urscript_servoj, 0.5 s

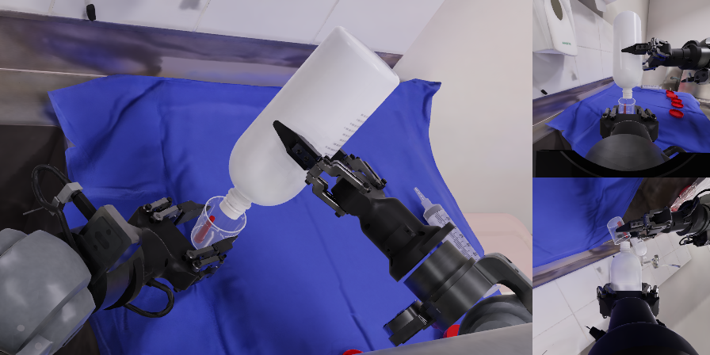R joints 66 -41 -127 128 -107 -5 10, 437 -240 232, 90 43 -1, -38 82 43, 82. L joints 45 -69 20 -105 -18 25 14, 409 -199 98, 41 -87 -26, -91 -43 0, 47. Camera 4 213 702, 51 -55 -66, -34 -84 43
servoj([1.1598, -0.7174, -2.2109, 2.2393, -1.8669, -0.0837, 0.1749]) # right
rq_move(22) # right
servoj([0.7908, -1.2077, 0.3551, -1.8412, -0.3202, 0.4330, 0.2360]) # left
rq_move(122) # left

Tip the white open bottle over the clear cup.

servoj([1.1993, -0.7232, -2.1976, 2.1604, -1.6205, -0.0004, 0.2574]) # right
rq_move(66) # right
servoj([0.7937, -1.2052, 0.3655, -1.8209, -0.3162, 0.4077, 0.2348]) # left
rq_move(130) # left
